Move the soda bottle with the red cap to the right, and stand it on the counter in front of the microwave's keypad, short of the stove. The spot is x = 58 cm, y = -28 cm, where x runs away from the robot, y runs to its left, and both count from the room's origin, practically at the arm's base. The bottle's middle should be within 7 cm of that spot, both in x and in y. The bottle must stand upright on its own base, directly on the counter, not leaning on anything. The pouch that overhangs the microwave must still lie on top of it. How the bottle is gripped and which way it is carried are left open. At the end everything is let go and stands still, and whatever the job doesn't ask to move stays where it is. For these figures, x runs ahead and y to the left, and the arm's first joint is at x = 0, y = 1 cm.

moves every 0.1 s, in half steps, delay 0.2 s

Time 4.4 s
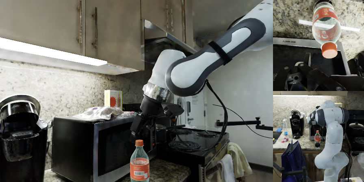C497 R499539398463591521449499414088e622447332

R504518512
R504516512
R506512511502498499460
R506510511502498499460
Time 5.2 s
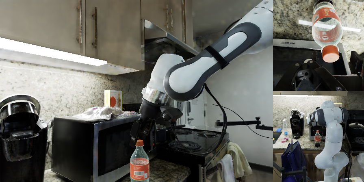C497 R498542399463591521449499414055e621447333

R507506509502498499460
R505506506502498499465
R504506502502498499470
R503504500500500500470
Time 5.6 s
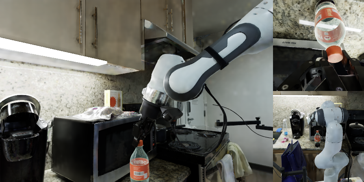C497 R498542400464591521449500414030e620447333

R503504500500500500470
R503504500
R504504499
R504504499
R504504499
R504504499
R504504499
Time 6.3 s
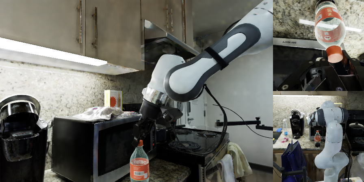C497 R498542400463590522449500414030e621447333

R504504499
R504504499
R503504498
R503504498
R503504498
R503504498
R503504498
R503504498
R503504498
R503504498
R503504498
R503490498
R503476498
R513452513
R525426529
R548422564
R563420593
R575434611
R580448618
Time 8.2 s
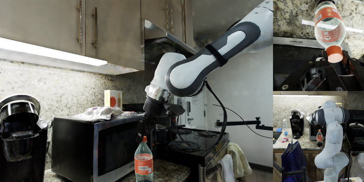C497 R505537408464591522449500414030e623447333

R577458617
R573462615
R569462616
R564462620
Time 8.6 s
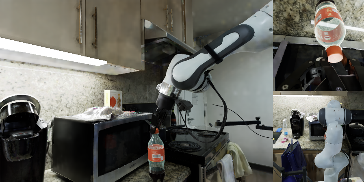C497 R521535428464591522448501414030e626447335

R558466622
R554470623
R544474611
R534478601
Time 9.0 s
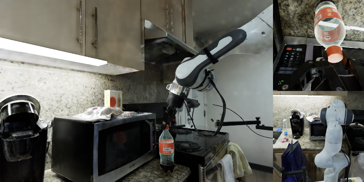C497 R533535443464591522448500414030e626447338

R519486582
R511492568
R497498548
R490504536
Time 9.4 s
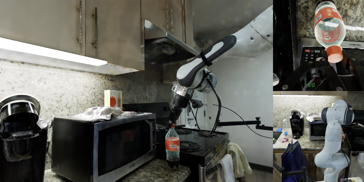C497 R543536457464591522448500414030e623448343

R483502524
R481498520
R478492520
R476488519
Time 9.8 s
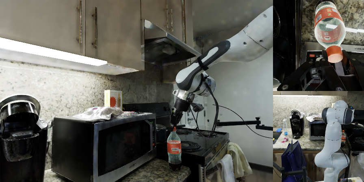C497 R545542460465591520449499414030e621449346

R480492516
R480496516
R481498515
R480500513
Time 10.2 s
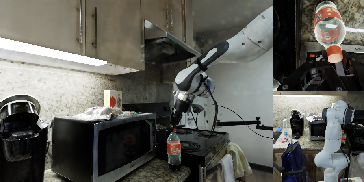C497 R545542461464591520449499414030e620449346

R480500513
R480500513
R481500512
R481500512
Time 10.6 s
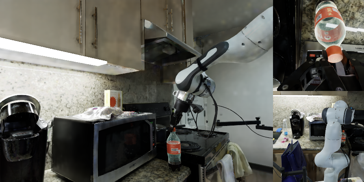C497 R545542461464591521449499414030e620450347

R481500512
R481500512
R483500508
R487500506
R491500502
hold
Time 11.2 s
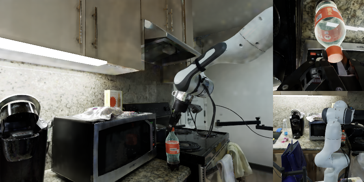C497 R543542463463591521449500414030e619450348

hold
R501500494
R501502494
R501502494
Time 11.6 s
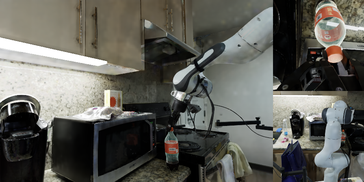C497 R542542463463591521449500414030e618450348

R501502494
R502502496
R502502496
R502502496
R502502496
R502502496500500500525
R502502496500500500525
R502500496500500500525
R500494500500500500516
R498482504501500502507
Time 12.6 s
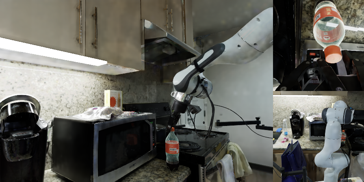C497 R542544462464591521449500414043e618450348

R499478506
R499478506
R500482503
R503486500
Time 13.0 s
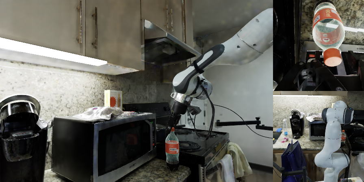C497 R542544463464591521449500414055e618450348

R503494498
R505498496
R505502496
R514482492499500498533
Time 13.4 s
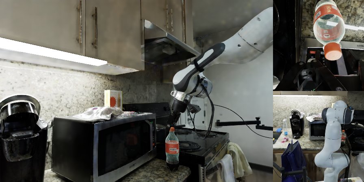C497 R542542463463590522449500414055e618450348

R520462487499500498533
R531438481499500498530
R538420477499500498520
R544412475500500497511
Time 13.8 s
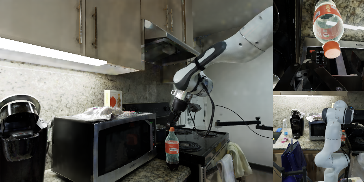C497 R542539462463590521450500414072e620450347

R544412475
R534440481
R521470488
R512494496
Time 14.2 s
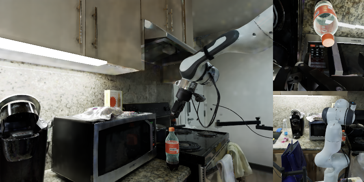C497 R548524459462590521450499414087e626448341

R508510501
R507512502
R505510503
R502508503
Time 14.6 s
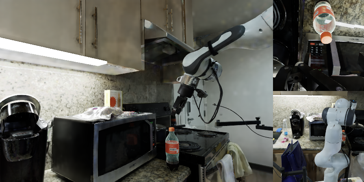C497 R549523458463590521450499414087e629447340

R500506503
hold
hold
hold
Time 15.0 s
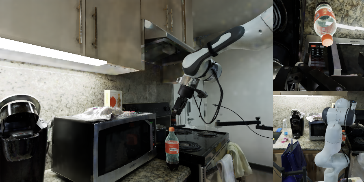C497 R550524458464591521450500414087e628447340

hold
hold
hold
hold
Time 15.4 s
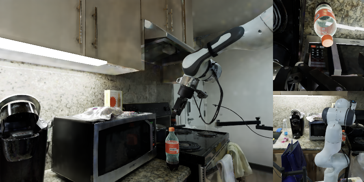C497 R550524458464591521450500414087e628447340

hold
hold
hold
hold
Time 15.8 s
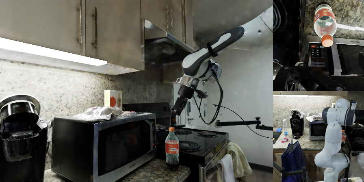C497 R550524458464591521450500414087e628447340

hold
hold
hold
hold
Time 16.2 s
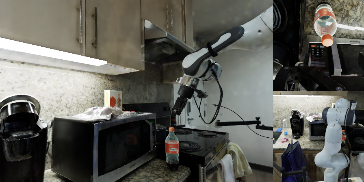C497 R550524458464591521450500414087e628447340

done
